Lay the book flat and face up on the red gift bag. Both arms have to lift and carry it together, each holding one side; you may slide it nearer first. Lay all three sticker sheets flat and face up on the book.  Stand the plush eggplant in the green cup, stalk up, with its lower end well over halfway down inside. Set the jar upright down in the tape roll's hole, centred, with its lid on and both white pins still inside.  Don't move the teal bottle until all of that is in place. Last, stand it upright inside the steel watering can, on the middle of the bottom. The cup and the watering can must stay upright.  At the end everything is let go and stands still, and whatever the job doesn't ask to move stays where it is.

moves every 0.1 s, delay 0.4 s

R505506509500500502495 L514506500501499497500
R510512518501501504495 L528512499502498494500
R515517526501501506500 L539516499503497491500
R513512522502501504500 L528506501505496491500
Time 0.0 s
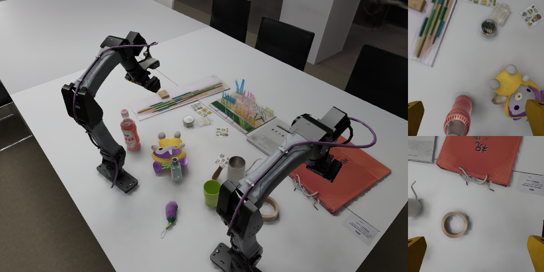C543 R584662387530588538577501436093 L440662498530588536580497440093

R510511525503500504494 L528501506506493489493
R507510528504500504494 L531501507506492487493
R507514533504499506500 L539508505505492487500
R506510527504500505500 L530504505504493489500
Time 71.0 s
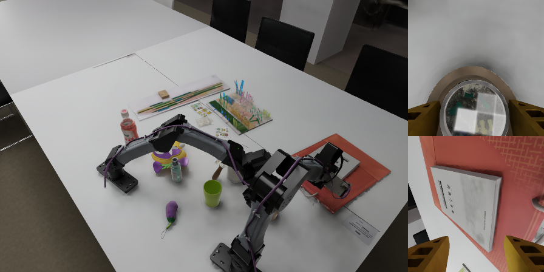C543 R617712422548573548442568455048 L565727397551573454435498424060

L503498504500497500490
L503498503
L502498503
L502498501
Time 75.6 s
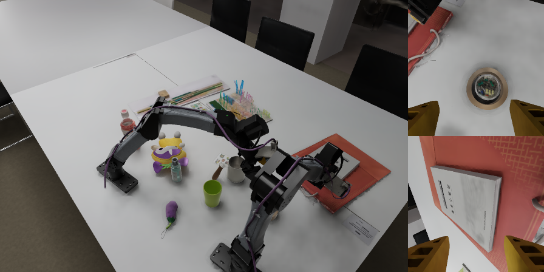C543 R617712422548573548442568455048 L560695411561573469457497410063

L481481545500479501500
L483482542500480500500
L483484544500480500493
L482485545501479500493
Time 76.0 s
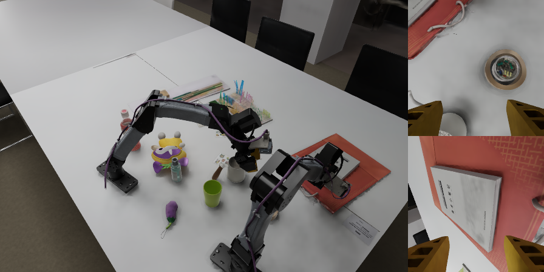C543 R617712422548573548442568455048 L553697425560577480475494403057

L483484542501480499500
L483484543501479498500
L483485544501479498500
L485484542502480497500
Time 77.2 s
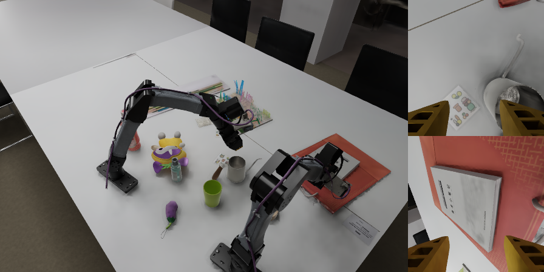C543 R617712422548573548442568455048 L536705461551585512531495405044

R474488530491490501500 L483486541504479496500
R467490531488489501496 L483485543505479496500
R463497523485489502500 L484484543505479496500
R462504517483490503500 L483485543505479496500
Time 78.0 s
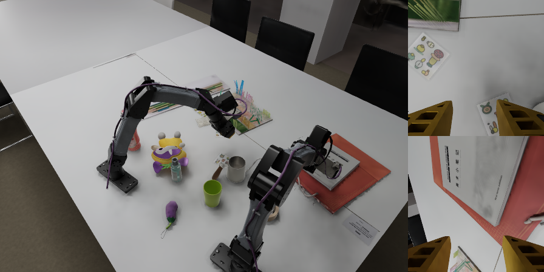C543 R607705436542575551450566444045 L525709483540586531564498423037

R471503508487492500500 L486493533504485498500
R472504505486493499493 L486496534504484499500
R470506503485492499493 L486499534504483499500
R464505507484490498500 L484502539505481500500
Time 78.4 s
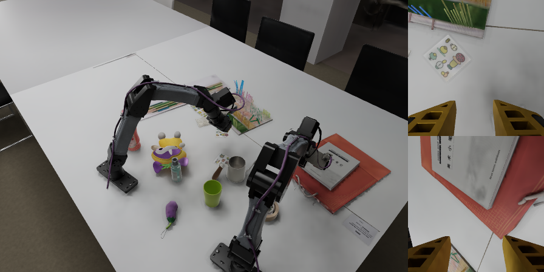C543 R598705441538580547455560434045 L521709491537585538574498433031

R470505504486492498500 L488501532505485500500
R470506502486492498500 L488500534505484500500
R470507501485492497500 L489497536506483499500
R464506505484490496500 L488497542506481498500
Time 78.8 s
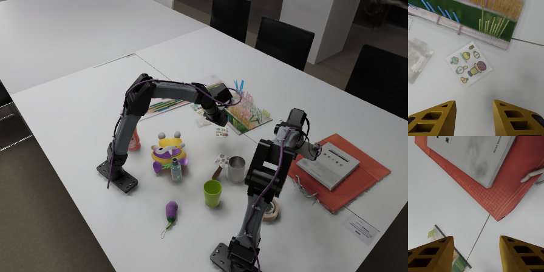C543 R588704447534583545463555425039 L516709500531584545583498444031

R471506502486492497500 L490495535506484498500
R471506500486492496493 L489495536506484498500
R471507498484492495493 L489495537506483498500
R465507501483490494500 L488497543507481498500
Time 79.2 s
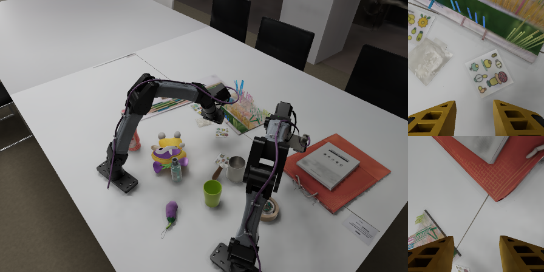C543 R578703452532585542472550418039 L512713508524584550590500457031

R458508504483487493500 L484500547507479499500
R457510501483487493500 L481501547508479500500
R460511498482488492500 L481500545508479500500
R462512497483489491493 L481500545508479500500
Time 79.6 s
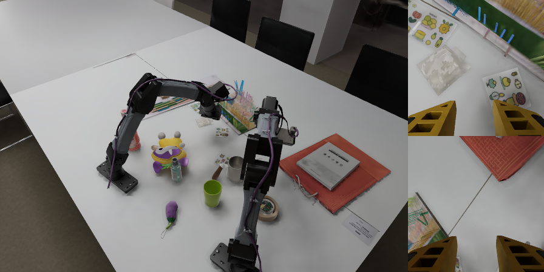C543 R568703457530587538483545412033 L508714516517582554595500470031

R463512496483488490493 L480501546508479500500
R463513495483488490500 L478502544507479501500
R464514494483488489500 L476505543507479502500
R464516492483489489500 L475506541506479502500
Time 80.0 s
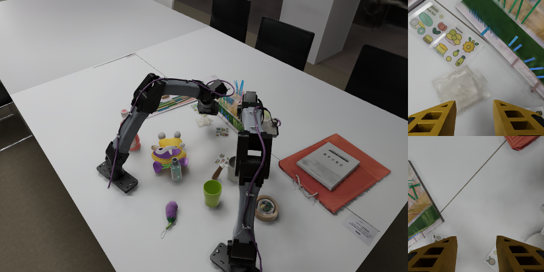C543 R552704463529589535498537407031 L503718529507580560599500488031

R465518490483488488500 L473507540506479503500
R466522487483488487500 L477504526504484504500
R469524485484488486500 L481499513503490505500
R472524483485489487500 L486496503502494505500
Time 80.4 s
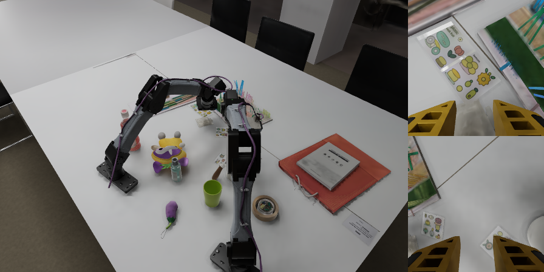C543 R538707466530590532514530405027 L499721542498576565600497507031

R483518484487493489500 L489493501502496505500
R491517483489494489500 L490494501501497505500
R498517482490496489500 L491494500501497505500
R500518480490496489500 L493494501501498504500
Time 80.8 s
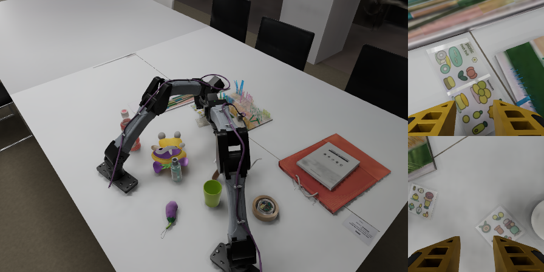C543 R524713467533590529529519406027 L495724549490574567598495520031

R499522479489496490500 L496496501501498503500
R499522480490496491500 L497499500
R501520483491497491500 L498501499
R502519484492497492500 L499504499
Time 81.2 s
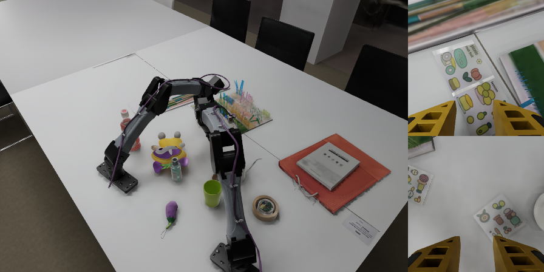C543 R519716466536589527535514407027 L493723549487573567598497522031

R501517486493497492500 L500504500
R501518485493497492500 L500504500
R501516486493497492500
R502514487493498493500
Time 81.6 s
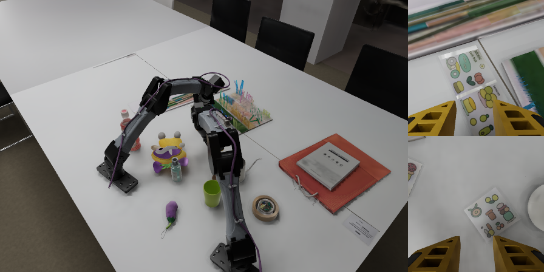C543 R517720462539589524539508408027 L492721550485572568597499523031

R504512488494499493500
R506511488494499494500
R506511488494499494500
R505511488493499494500
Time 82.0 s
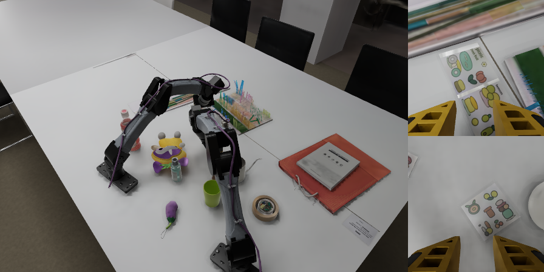C543 R516722461540588524541506409027 L492722550484572567597500523031

R505510488494499494500
R505509489494499495500
R504506490495500496500
R503503493496500497500
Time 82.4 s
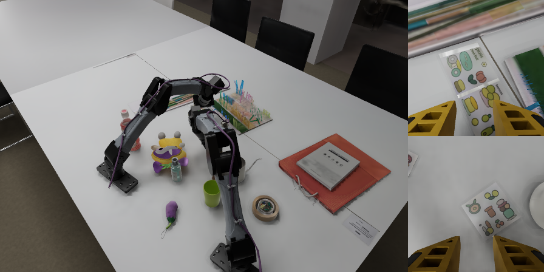C543 R515723462540588524541506409027 L492722550484572567597500523031

R503501494497500498500
R501500495
R501499497
R500499498
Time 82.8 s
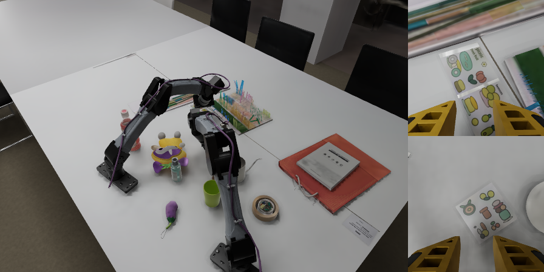C543 R516725460543587522542502409027 L492722550484572567597500523031

hold
hold
hold
hold
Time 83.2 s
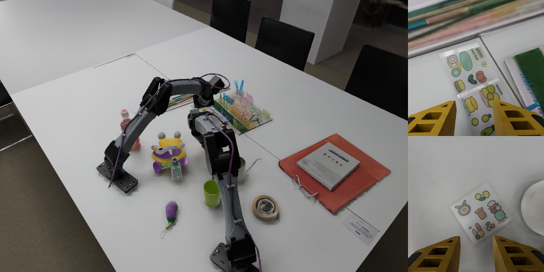C543 R517725459545587520542500409027 L492722550484572567597500523031

L499510507
L498518512
L499524516
L497529517
L497527516
L500519515
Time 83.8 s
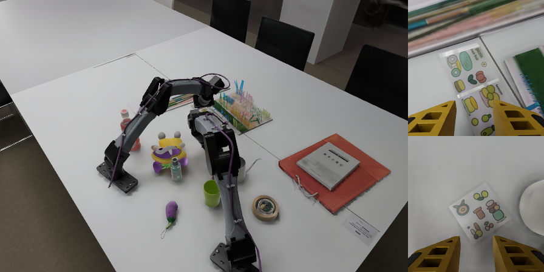C543 R517725458545587520542499409027 L492722550484572567597499523031

L503510512
L504509510502502498500
L504509508
L503512507
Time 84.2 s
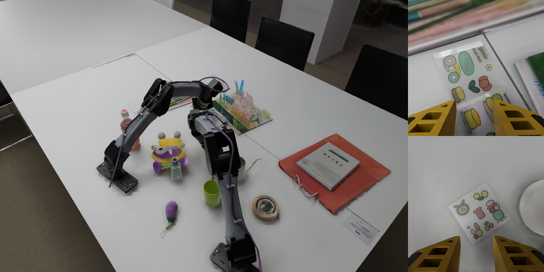C543 R517725458545587520542499409027 L490730553483573566597501524031

L500516505
L498520503
L497522502498501502500
L496521501498501503500
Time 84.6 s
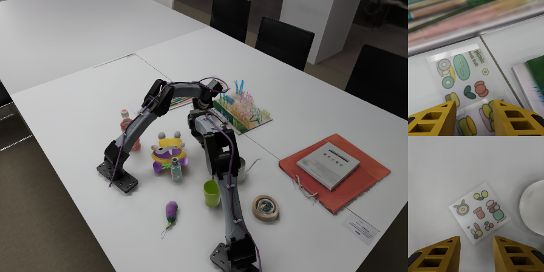C543 R517725458545587520542499409027 L491731555485572568597498524030

L497518501498501502500
L497514502
L497512502
L497512502
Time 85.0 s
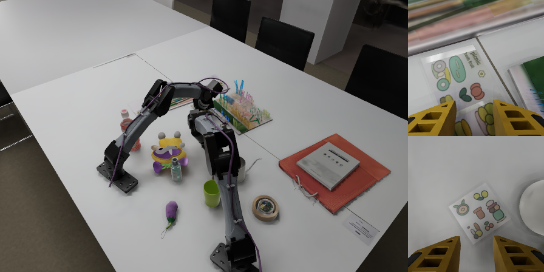C543 R517725458545587520542499409027 L492732555486572568597497524030

L497512501
L498510500
L499506499
L499506499
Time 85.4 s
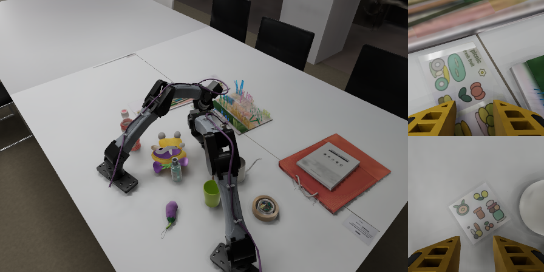C543 R517725458545587520542499409027 L492733555486572568597497524030

L499506499
L498505499
L499505499
L498505499
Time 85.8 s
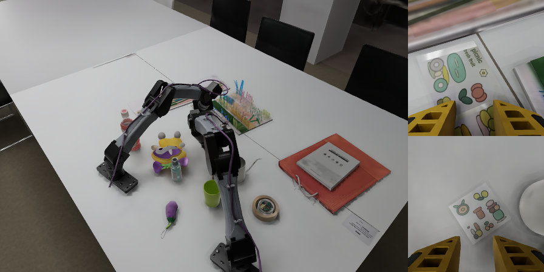C543 R517725458545587520542499409027 L492734556486572568597498523030

L499505499
L499505499
L499504499
L499504499
L499504499
L499504499
L499504499
L499504499
L499504499
L499504499
L499502499
L499501499
L495501497
L490501494
L486501492
L482501489
L478502487496500503500
L474502485495500504500
L471503483494500505500
L470503481493500506500
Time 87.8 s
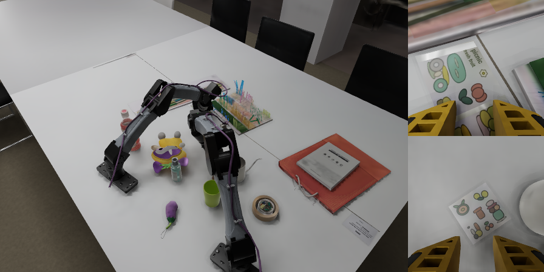C543 R517725458545587520542499409027 L491735556488570571597495522030

L475503483492500506500
L480503485492500505500
L483492487492500505500
L484481487492500505500
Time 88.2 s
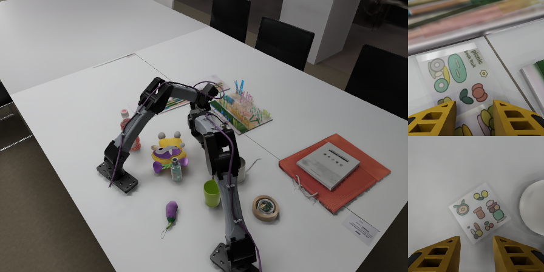C543 R517725458545587520542499409027 L488734555489568573597492522030

L487476483493493506519
L491472480495487506519
L498468480498481504533
L504464483504478503523
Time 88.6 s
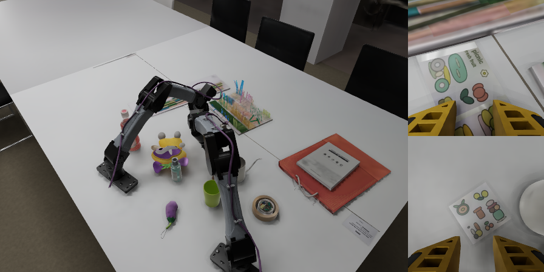C543 R517725458545587520542499409027 L486734554489568573597492522030

L508460482507476503534
L506457480508475504523
L498460484507481504512
L487466485505487505500
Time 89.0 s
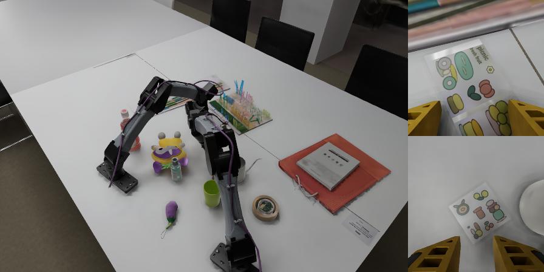C543 R517725458545587520542499409027 L484733551479573565595499532065

L482469487503492506500
L489468493505495504500
L494467496506497502500
L497467498507497501500
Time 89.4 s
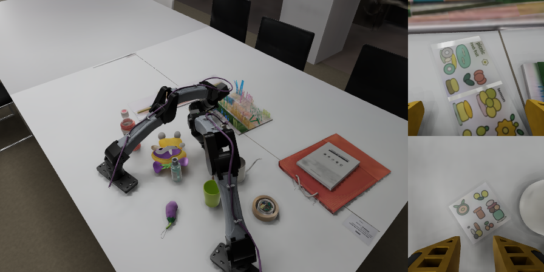C543 R517725458545587520542499409027 L491730548468571563587497549093

L498468501506498500500
L500470501506499499500
L502476501504500498500
L503482500503501498500
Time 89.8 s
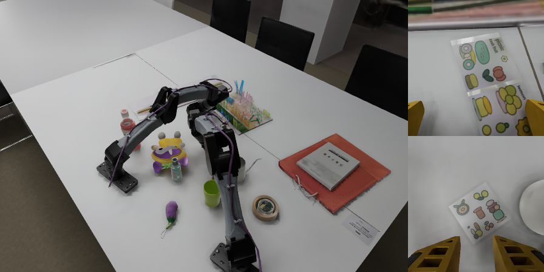C543 R517725458545587520542499409027 L488730545462570560585502552093

L503487499
L502494499
hold
L501507500
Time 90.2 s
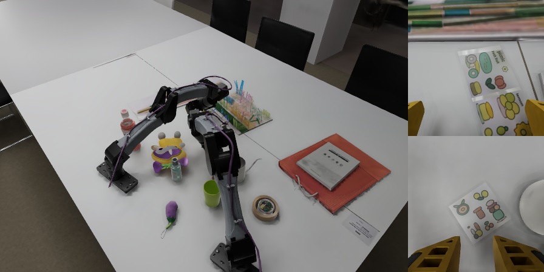C543 R517725458545587520542499409027 L487725545460567562584500554093

L502507501
L502505502
L502505502
L502505501
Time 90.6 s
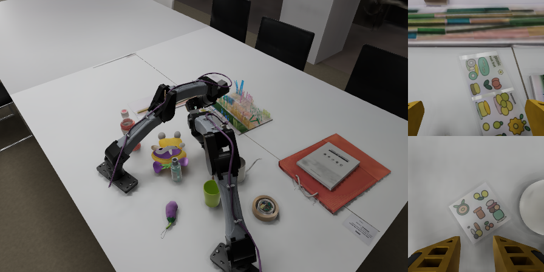C543 R517725458545587520542499409027 L487721545461567563584499554093

L501503501
L501503501
L500504500
L500504500
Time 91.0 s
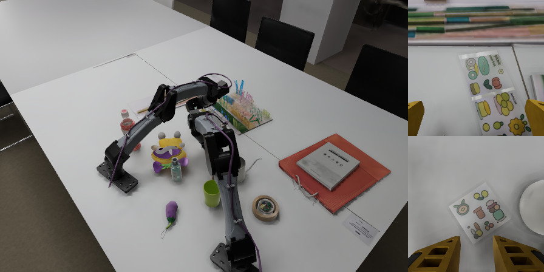C543 R517725458545587520542499409027 L487722545461567563584498554093

L500499501495504500495
L500495503492507500495
L500491504491510499491
L501486506491512498494
L499482509489515497489
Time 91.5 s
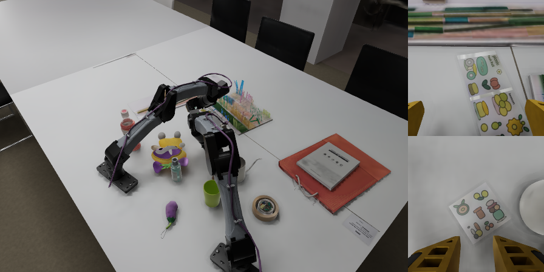C543 R517725458545587520542499409027 L487722545461567564585498553092

L499479510488517496491
L500482510488521496486
L501488509487523497490
L503493508487525497486
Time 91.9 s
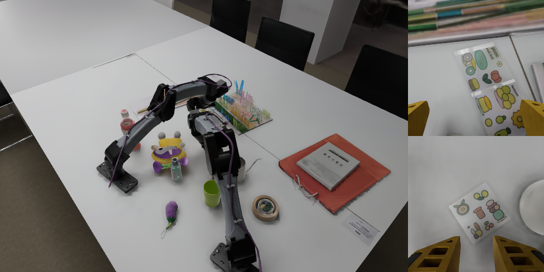C543 R517725458545587520542499409027 L487723545466572560589505545081

L505494509488527495491
L504495508489528495486
L505492508491528494491
L508489511494529492486
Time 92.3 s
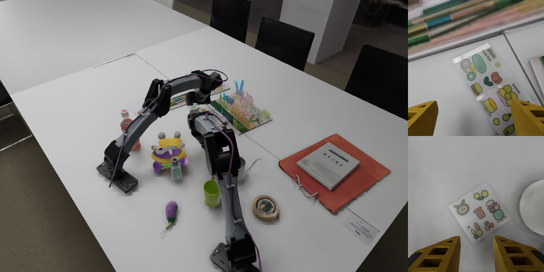C543 R517725458545587520542499409027 L485720549476580555596509527063

L509489510495530492491
L509490510497530491486
L509490511498530491491
L510491511500530490491
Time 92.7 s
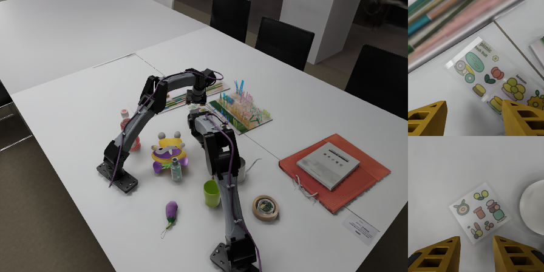C543 R517725459545587520542499409027 L484723551489587548599511502046

L511490512502531490500
L511490512503531489500
L511488512504531489500
L512488512505529488500
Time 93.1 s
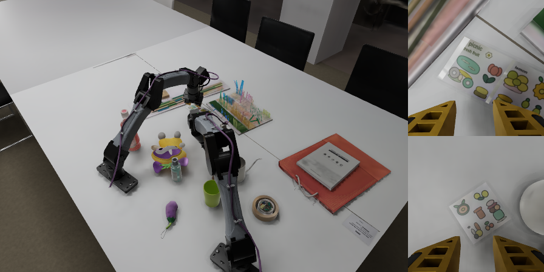C543 R517725459545587520542499409027 L483726554503591541597508475030

L512489511506527489500
L512489510507527488500
L512489510508528488500
L512492510507521489500
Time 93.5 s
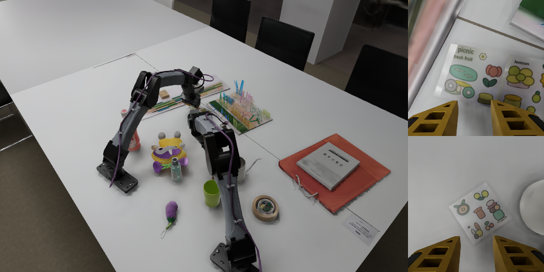C543 R517725459545587520542499409027 L483730556517592536587503451027

L512493510507514490500
L513493508506509491500
L512496505504506492500
L511496505503504492500
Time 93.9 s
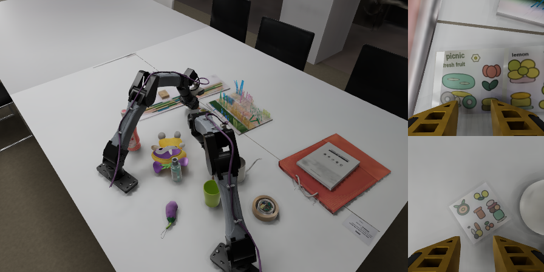C543 R517725459545587520542499409027 L483733557528591532575500434027

L510498505502503493500
L508501503501502493500
L507504503501502494500
L507507502500502494500
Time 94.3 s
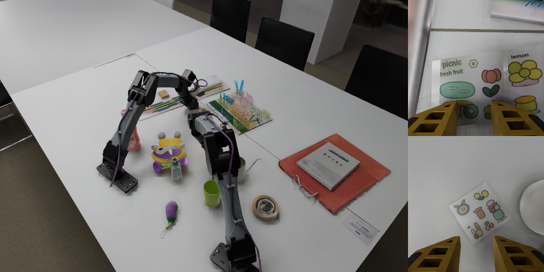C543 R517725459545587520542499409027 L484735559534588532568501427027

L506507501500502495500
L504507500499502496500
L504506499499502496500
L503507499498502496500
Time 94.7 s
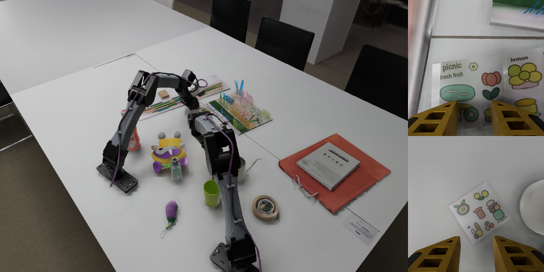C543 R517725459545587520542499409027 L485735560536587534568501426027

L503506498498502496500
L503506498498502497500
L503506498498502497500
L502506498
